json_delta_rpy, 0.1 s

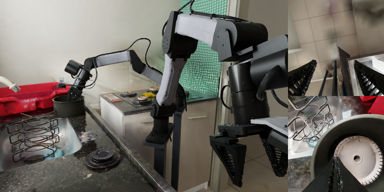R 525 127 68, 30 45 -84, 62 -77 -18, 7. L -274 573 137, -19 26 -95, 80 60 0, 94. Camera -186 922 348, 33 -91 -23, -94 -34 0

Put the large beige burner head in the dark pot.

{"right": {"position": {"x": 0.6, "y": 0.3, "z": -0.3}, "grip": 0.00}, "left": {"grip": 1.00}}
